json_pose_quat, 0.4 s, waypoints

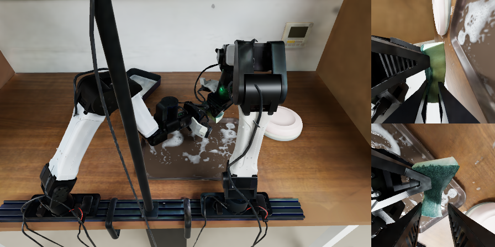R 327 -230 110, 8 10 -99, 69 -73 -2, 48. L 351 -184 102, 60 -79 -10, 5 17 -98, 17. Camera -318 -102 693, 71 -1 -71, -1 -100 0
{"right": {"position": [0.327, -0.230, 0.110], "rotation": [0.032, -0.928, -0.368, -0.058], "gripper": 0.048}, "left": {"position": [0.351, -0.184, 0.102], "rotation": [0.259, -0.186, 0.718, -0.618], "gripper": 0.017}}

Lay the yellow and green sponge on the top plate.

{"right": {"position": [0.322, -0.224, 0.108], "rotation": [0.049, -0.927, -0.369, -0.055], "gripper": 0.000}, "left": {"position": [0.352, -0.183, 0.109], "rotation": [0.257, -0.186, 0.713, -0.625], "gripper": 0.000}}
